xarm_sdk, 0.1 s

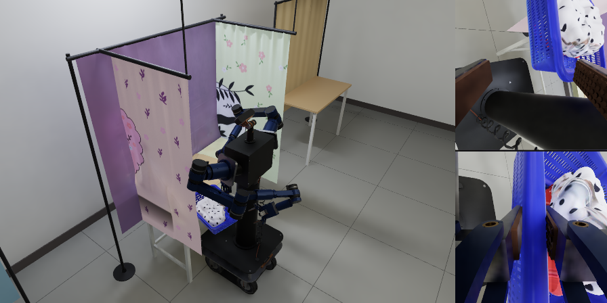R 44 122 94, -44 59 -68, 18 80 57, 17. L -208 184 119, 74 27 -62, 67 -23 70, 75. Camera -1039 1511 1625, 51 -66 -55, -79 -61 0
right.set_servo_cartesian([44.0, 122.1, 94.2, 139.7, -27.5, -171.6])
right.set_gripper_position(194)
left.set_servo_cartesian([-207.9, 184.0, 118.8, 131.4, -20.4, 93.0])
left.set_gripper_position(847)

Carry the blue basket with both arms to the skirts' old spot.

right.set_servo_cartesian([44.0, 122.0, 94.1, 139.7, -27.5, -171.5])
right.set_gripper_position(0)
left.set_servo_cartesian([-196.8, 181.7, 120.5, 130.4, -19.9, 95.3])
